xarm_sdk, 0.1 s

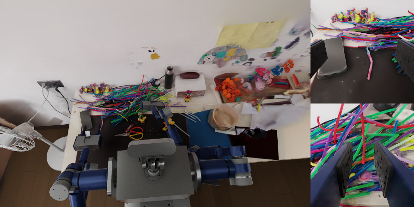R 586 1 103, 77 14 -62, -3 -97 -25, 24. L 389 397 127, 93 0 -36, 0 -100 0, 86. Camera -140 -11 1285, 50 -2 -86, -8 -100 -2
right.set_servo_cartesian([586.1, 0.7, 102.5, -158.1, -48.2, -18.4])
right.set_gripper_position(242)
left.set_servo_cartesian([389.4, 396.6, 126.9, -179.6, -68.9, -0.5])
left.set_gripper_position(850)

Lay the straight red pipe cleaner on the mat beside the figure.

right.set_servo_cartesian([586.4, 0.7, 102.8, -158.0, -48.3, -18.5])
right.set_gripper_position(223)
left.set_servo_cartesian([389.4, 396.8, 127.0, -179.4, -68.9, -0.7])
